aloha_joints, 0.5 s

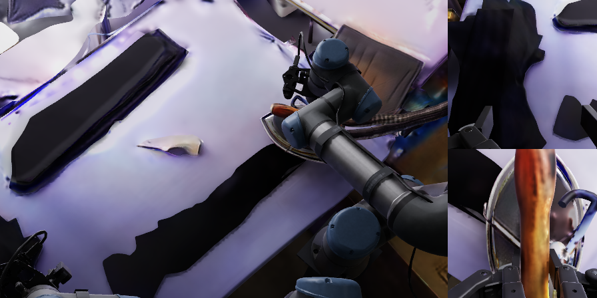R joints -104 -72 -133 -67 93 -42, 275 -454 140, -3 5 -100, 45 -89 -5, 29. L joints -45 -54 -111 -84 71 40, 374 329 417, 47 1 -88, 1 -100 0, 88. Camera -57 245 1720, 26 -28 -93, -73 -69 0
[-0.783, -0.946, -1.938, -1.462, 1.246, 0.698, 1.00, -1.813, -1.258, -2.322, -1.169, 1.617, -0.727, 0.33]

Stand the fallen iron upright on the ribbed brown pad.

[-0.783, -0.946, -1.938, -1.462, 1.246, 0.698, 1.00, -1.982, -1.362, -2.250, -1.108, 1.607, -0.707, 0.00]
